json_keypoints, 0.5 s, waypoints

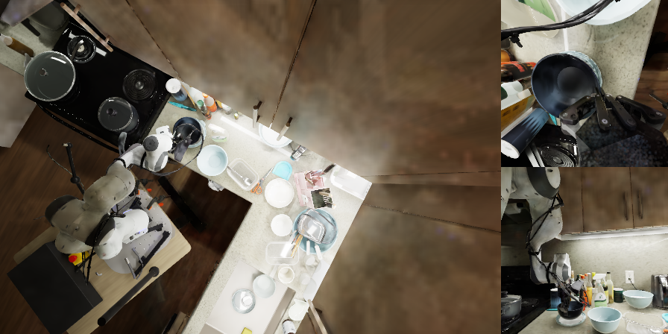R 521 169 224, 18 7 -98, -92 -34 -20, 6. Camera 692 -266 1555, 4 4 -100, 76 -65 0
{"arm": {"points": [498.8, 159.8, 342.1, 532.7, 172.8, 227.0, 509.1, 164.2, 221.9]}}

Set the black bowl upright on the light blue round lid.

{"arm": {"points": [503.0, 164.1, 334.1, 536.6, 175.7, 219.1, 517.7, 169.2, 214.7]}}
